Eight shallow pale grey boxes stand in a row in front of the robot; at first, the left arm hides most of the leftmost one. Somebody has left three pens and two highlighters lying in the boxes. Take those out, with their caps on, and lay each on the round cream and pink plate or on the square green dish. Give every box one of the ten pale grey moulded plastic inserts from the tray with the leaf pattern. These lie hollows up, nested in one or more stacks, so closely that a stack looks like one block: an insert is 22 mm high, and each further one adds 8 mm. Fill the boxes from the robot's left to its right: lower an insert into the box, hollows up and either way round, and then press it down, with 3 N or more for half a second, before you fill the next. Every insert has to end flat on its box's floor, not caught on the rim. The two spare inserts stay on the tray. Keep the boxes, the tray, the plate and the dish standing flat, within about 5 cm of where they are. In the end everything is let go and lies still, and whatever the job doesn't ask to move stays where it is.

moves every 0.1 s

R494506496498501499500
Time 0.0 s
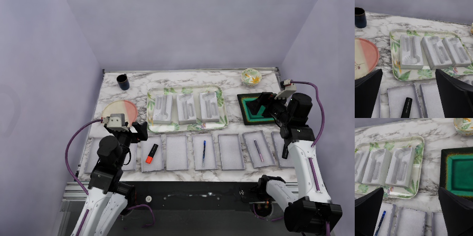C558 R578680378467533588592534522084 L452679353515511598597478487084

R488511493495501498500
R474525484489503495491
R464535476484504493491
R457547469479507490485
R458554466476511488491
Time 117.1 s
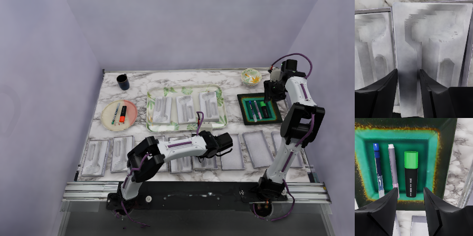C558 R613722410496592538600501507039 L515733343483583553598517504034

L500510492488496498490
L503508494488496498490
L506507495489496497490
L506508496491497498490
L506509495492498500490
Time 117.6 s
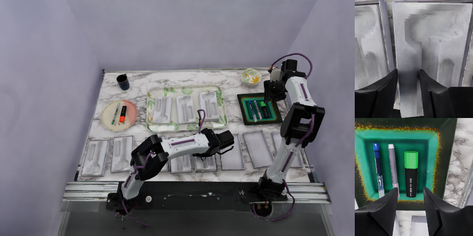C558 R613722410496592538600501507039 L518735342484588546599516504034

L511507492493499499490
L516506490495501498490
L523507492496501495490
L529507495499500491490
L523505493499500490490
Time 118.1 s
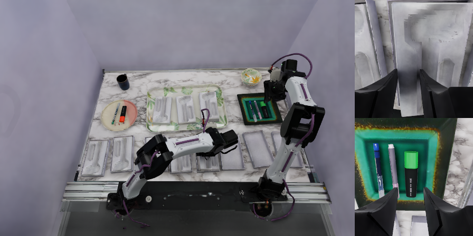C558 R613722410496592538600501507039 L523736342485588544599515503034

L512502490499500489490
L506502491499500490490
L501502491498500492490
L501499491498500493514
L501499491498500494512
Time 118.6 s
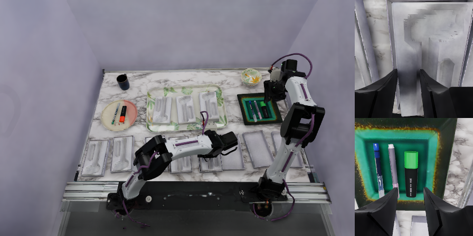C558 R613722410496592538600501507039 L525737342491588546600509503040

L496498489497500497510
L490496488496500500500
L486495492496498500492
L482493496496496499492
L489493499497497496484
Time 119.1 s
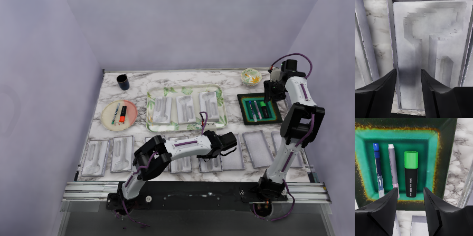C558 R613722410496592538600501507039 L524737341491589545600509503037

L497494501499497494484
L499496500499498494484
L498500498499498495484
L495512496497498498486
L491523495496498502491
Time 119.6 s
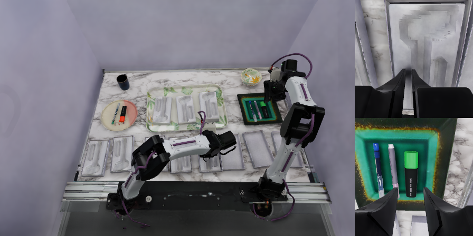C558 R613722410496592538600501507039 L526737342495589546600504504008

L487525493495498505500
L483527492495498506500
L481528491495499508500
L479530489495499509500
L479527489496500509500
L479524489497500509500
L479524490497500509500
L479524490496500509500
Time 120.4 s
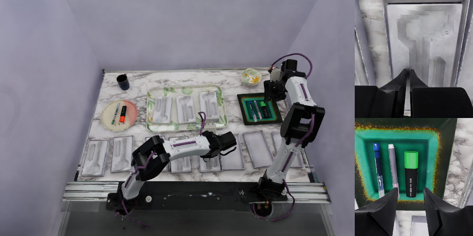C558 R613722410496592538600501507039 L526737342495588547600504503006

L478524490495499509500
L478524490495499509500
L478524490495499509500
L479524491495499508500
L479524491495499508500
L479524491495499508500
R493498499501502499500 L491496496498500503500
R486496498502505497500 L504467502501500497500
R462494499503505496500 L503449502501500496527
R441489502505505496500 L502434502502500496527
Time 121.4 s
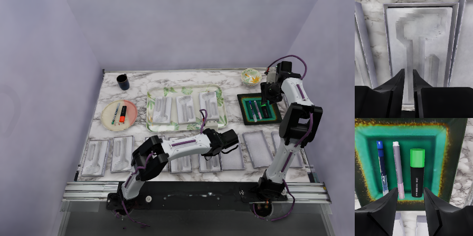C558 R607724408498593536600499506039 L528730343497587548600502503022

R422473512510504497505 L473449500500502498532
R415463519514505497505 L442467499498504502514
R416477513509507497506 L417484499497506504509
R420492507503509496500 L409494502497507503500
R420495505503509497500 L413498503498509501500
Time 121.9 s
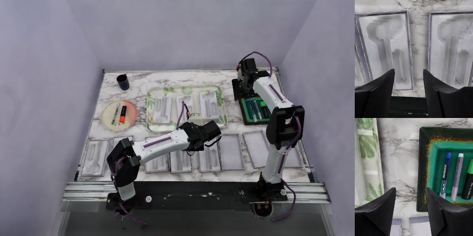C558 R571717411500590544599495509046 L505720343495588548600505501045

R419500503501508497500 L420500503499512498500
R419510500501507497500 L424500503499514497500
R420513500501506497500 L425501504500515496500
R432517500501507496500 L427502504500515496500
R444520502501508496500 L429504503499517497500
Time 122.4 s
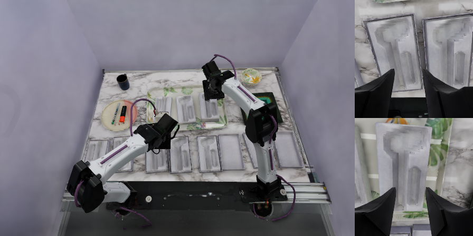C558 R536720412501588547599493511046 L471718345499588548600503496045

R466518502501509496500 L440505502499517497500
R482514501501508496500 L451507501499518497500
R497507501501507496500 L470508499499517497500
R503501503501506497500 L484508499499516497500
R503500503501505498500 L498506499500513497500
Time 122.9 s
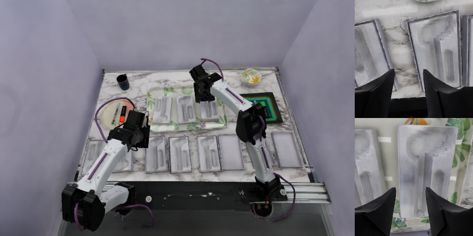C558 R528724412504588547599492506046 L450718347502589546599504489045

R503502502500504498500 L505506499500510496500
R503505500500503497500 L507506498501507496500
R504506500500503497500 L506506499501505496500
R503505500500502497500 L505506499501504496500
R501503500 L505505499501503496500
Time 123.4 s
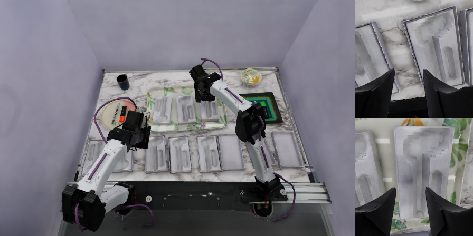C558 R529724412507588547599490503046 L451719346506589546598503482045

L504504499501502496500
L504501500501502497500
R499498500 L503500501
R499498500
R499498501
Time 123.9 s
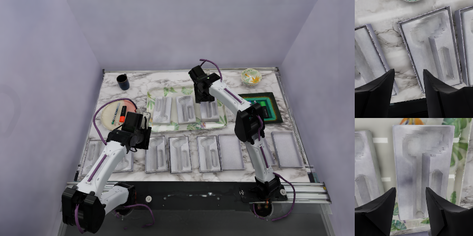C558 R529725412509588547599489503046 L452719346510588547598500479045

R500498501
R500498501 L499501499
R500498501 L499501499
R499498501 L499501499
R500498501 L499501499
R500498501
R500498501
R500498501
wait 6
R498511500499500500500
R497523500
R496526500
R496528498
R497525497
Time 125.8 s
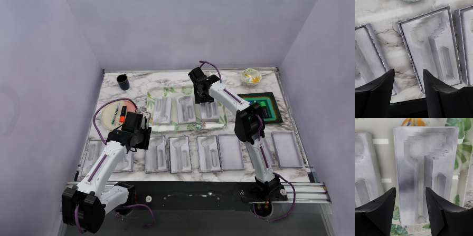C558 R528727413508587548599489503046 L452719346510588546598500479045

R496524498499500501500
R497525496
R498522495
R497514497
R497512497
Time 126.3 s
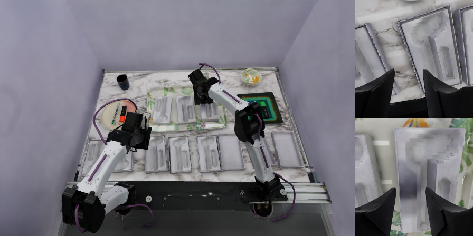C558 R528731414507587549599490503046 L452720346510588546598500479045

R498512495
R499513494
R499512494497500499494
R498509495498500500494
R498506497499500500493
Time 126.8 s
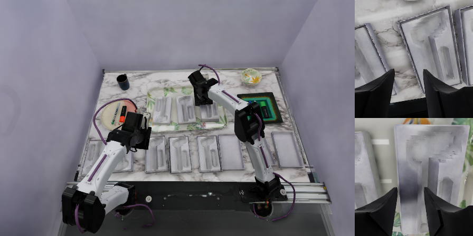C558 R528733413508588548599490503040 L452720346510588546598500479045

R498506498
R500504499499500500484
R500502500500500500484
R501502501500500500484
R501502501500500500484
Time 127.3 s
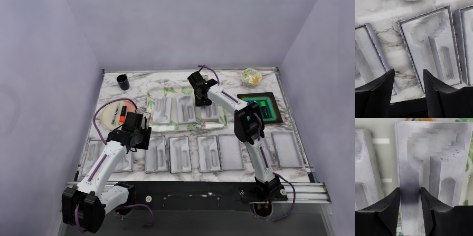C558 R527734412507588547599490503031 L452720346510588546598500479045

R501501500500500499492
R501501500500500499492
R501484501502500501492
R500468502504500502490
R501462502504500502490
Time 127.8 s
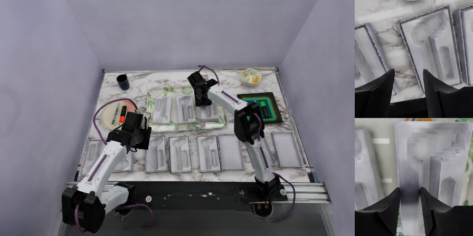C558 R527733412507588547599490503031 L452720346510588546598500479045

R501456501504500502490
R501448500504500502490
R503444498504500502490
R508446484501501501490
R513450470499502500490
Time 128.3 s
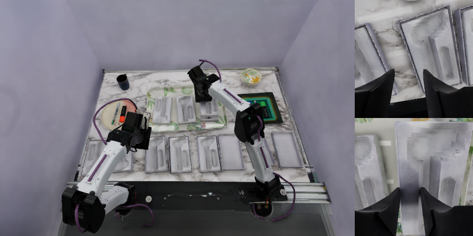C558 R527725412507587548600491503031 L452720346510588546598500479045

R518452450501502501490
R519451437504502504490
R522458423506502505490
R520463424509503507490
R518476424508502507490
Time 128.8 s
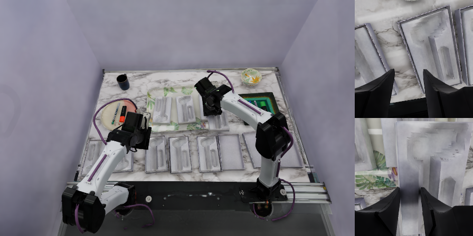C558 R536717383506589544600491503031 L452720346510588546598500479045

R516488425507502507490
R513496429508500514490
R511499431511499521490
R511497449515500527490
R507493467518502532490
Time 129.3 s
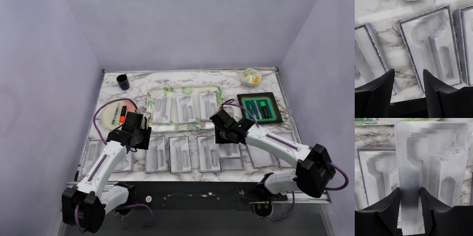C558 R545721352492586550600506505031 L452720346510588546598500479045

R501495486516502525490
R498501493511502515490
R494498501507502508490
R494497504504501504490
R496493505504501503490
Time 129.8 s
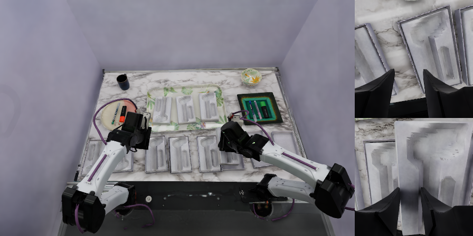C558 R546723348480580557598521505031 L452720346510588546598500479045

R498492506504501503490
R499493505503501502490
R499494504503501502490
R500494503503501501490
R500495503
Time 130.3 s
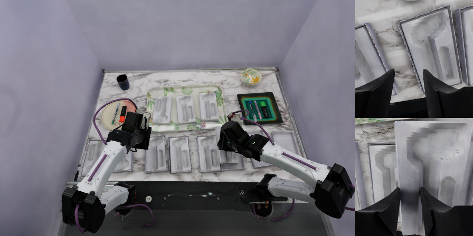C558 R545722349479578559597522505031 L452720346510588546598500479045

R501496502
R501497501
hold
hold
hold
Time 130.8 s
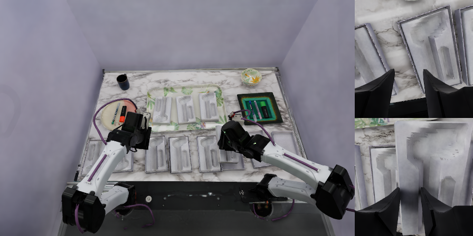C558 R545721349479577560597523505031 L452720346510588546598500479045

hold
hold
R504513493495500494490
R509526487491501487490
R510527484491501488490
R512522484493501491490
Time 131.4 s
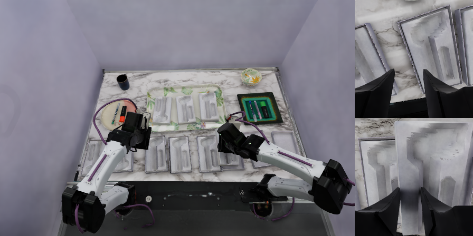C558 R546726347484581556599516505031 L452720346510588546598500479045

R508514483494500497490
R504512482492499501490
R505514483490500500490
R507518485487501499490
R508519484486501498490
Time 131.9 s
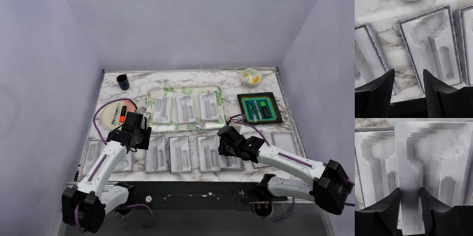C558 R546728344484583553599517504031 L452720346510588546598500479045

R509521482484500498490
R511520482484498497490
R514519482485496496490
R517516484487496496490
R519512486489496496490
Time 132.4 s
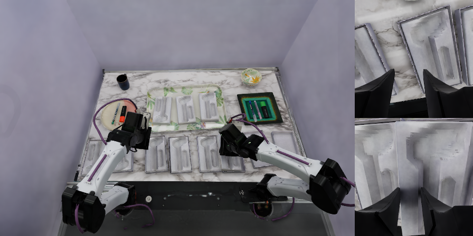C558 R548732343484587546598517501031 L452720346510588546598500479045

R521510488491496496490
R522508489493496496490
R524507492496498493490
R527507494499499490490
R520511492497499489490
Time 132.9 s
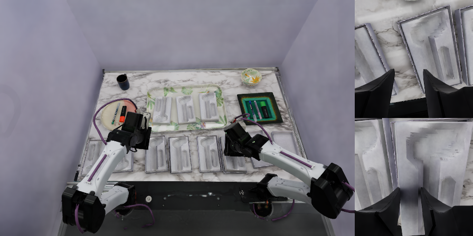C558 R554732342487589544599515500031 L452720346510588546598500479045

R516516490496500487490
R512517489495499487490
R512517489495499487490
R513514490495500489514
R513512490495501491512
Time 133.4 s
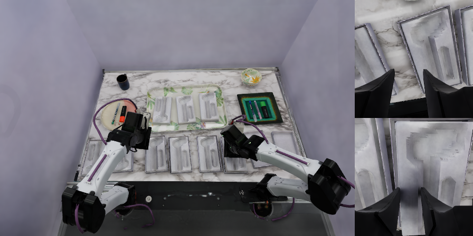C558 R555735342493589545600507501036 L452720346510588546598500479045

R508502496497501494511
R499491503499500498500
R496489504500500499492
R493489504500500499492
R492492505501500500484
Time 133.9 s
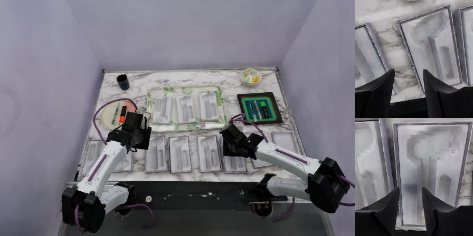C558 R554733343494589546600506502033 L452720346510588546598500479045

R492496506501501501484
R500507500499501499484
R506517494497501497485
R507519493497500497489
R508520492496500496493
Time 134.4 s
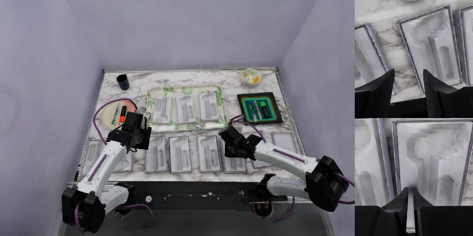C558 R554735342495589546600505501007 L452720346510588546598500479045

R506515494497500497500
R505514495497500497500
R507517492495500496500
R509519489494500496500
R509519489495500496500
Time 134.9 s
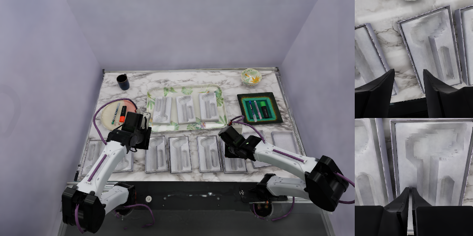C558 R554736342495588546600505501005 L452720346510588546598500479045

R509518489495500496500
R509518489495500496500
R509518489494500496500
R509518489494500496500
R509518489494500496500
R509518489494500496500
R509518489494500496500
R509518489493500496500
R509518489493500496500
R503494496497500498500
R498470503500500500500
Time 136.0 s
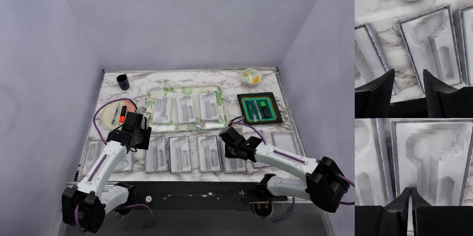C558 R554736342494588547600506501005 L452720346510588546598500479045

R493460517498499499507
R487454532496497498507
R480467555496497497517
R478486569495496494512
R480497573494496490521
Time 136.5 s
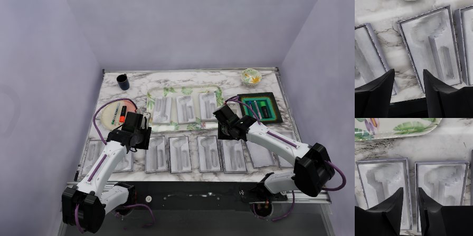C558 R545722362496587548600505500024 L452720346510588546598500479045

R483497574495496488513
R480494574497496490519
R479495573498497491511
R479503570498497491512
R478511568498497491505
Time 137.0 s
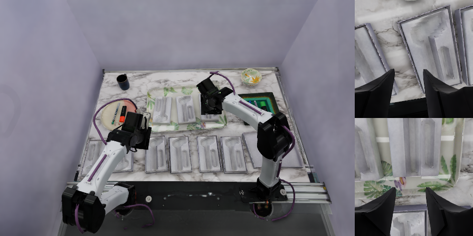C558 R532720393501587550600498501047 L452720346510588546598500479045

R484519559497498491500
R490523552496498491500
R499519535496498492500
R505514523496499493500
R510507509496499494500
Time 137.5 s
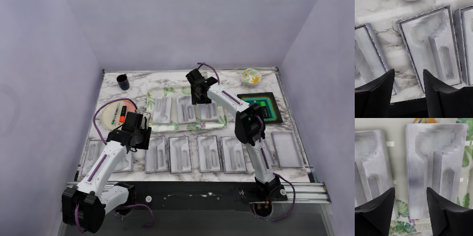C558 R524727411505587550600493502049 L452720346510588546598500479045

R511502503496499495500
R511502500496499496500
R511504499496499496500
R511506500497499496500
R510506501497499496500
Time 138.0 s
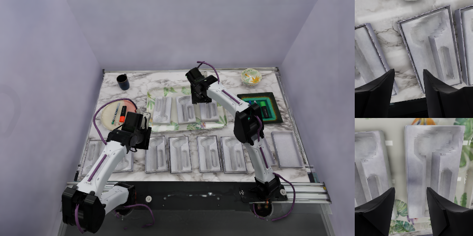C558 R524726412506587549600492503049 L452720346510588546598500479045

R509506501497499497500
R507504501498500498500
R503502499
hold
R498498499
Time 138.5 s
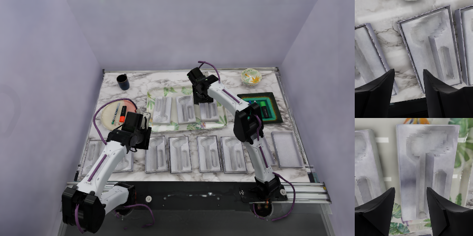C558 R527728412508588546599489503049 L452720346510588546598500479045

R498498500
R498498500
R499498500
R499498500
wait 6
R500509501
R499518501
R499525500
R499525501
R498516503
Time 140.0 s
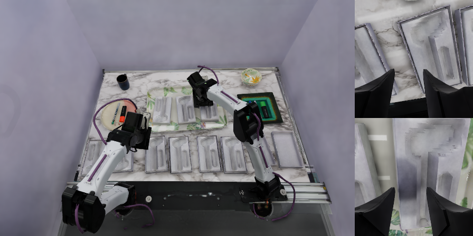C558 R528735411509589545599488503049 L452720346510588546598500479045

R497507505
R497502504
R498500503
R499501502501500500494
R499501501500500500494
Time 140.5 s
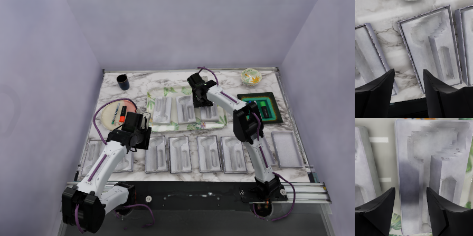C558 R527736412508588546599489503046 L452720346510588546598500479045

R499501501500500500493
hold
R500501501500500500494
hold
R500502501500500500484
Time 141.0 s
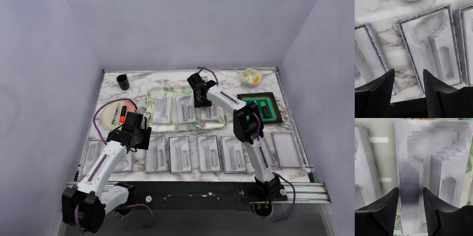C558 R527736412508588546599489503036 L452720346510588546598500479045

R499501500500500500484
R499501500500500500484
R499501500500500500484
R500502501500500500492
R500501501500500500492
